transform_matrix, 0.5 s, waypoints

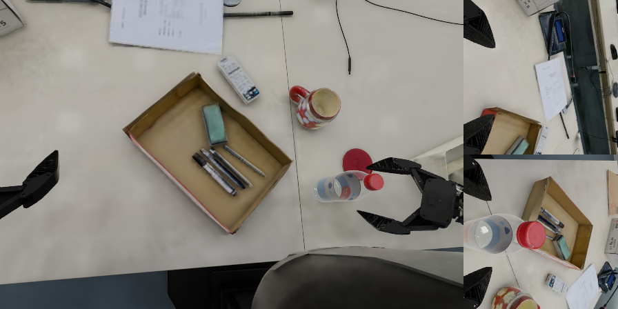R 186 -158 144, 26 72 -64, 94 -34 0, 92. L 271 454 226, 77 -29 -56, -36 -93 -1, 92. Camera 152 202 706, 19 -15 -97, -3 -99 15
right matrix: 0.215 0.940 0.263 0.186 0.604 -0.340 0.721 -0.158 0.768 0.004 -0.641 0.144; gripper: 0.092
left matrix: 0.524 -0.358 0.773 0.271 -0.207 -0.934 -0.292 0.454 0.827 -0.007 -0.563 0.226; gripper: 0.092

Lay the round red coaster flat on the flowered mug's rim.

right matrix: 0.214 0.940 0.264 0.178 0.605 -0.340 0.720 -0.182 0.767 0.006 -0.642 0.162
